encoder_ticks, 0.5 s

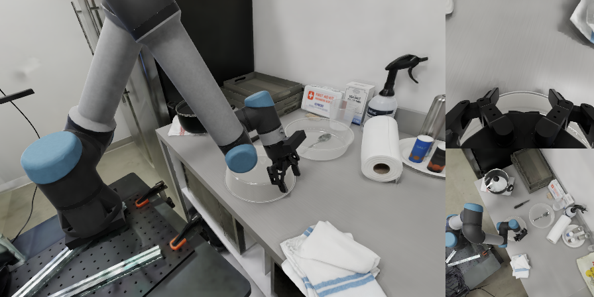R joints -203 -51 118 -174 -107 43, 561 -170 33, 14 -38 -92, -93 -36 0, 85. Camera 164 -550 545, 35 75 -56, 87 -49 -12
-261,1471,3393,65,832,2542,85

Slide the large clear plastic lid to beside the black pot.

-221,1450,3431,64,810,2604,85
